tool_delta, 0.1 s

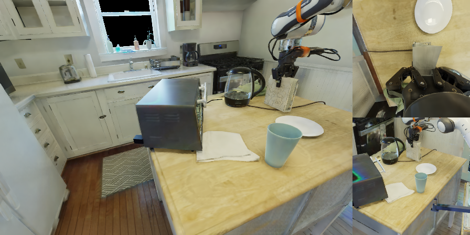R 554 264 797, 2 100 -9, -98 0 -18, 41. Camera 400, -3 47 88, 100 7 0

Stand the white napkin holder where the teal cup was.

R498500462500497500460
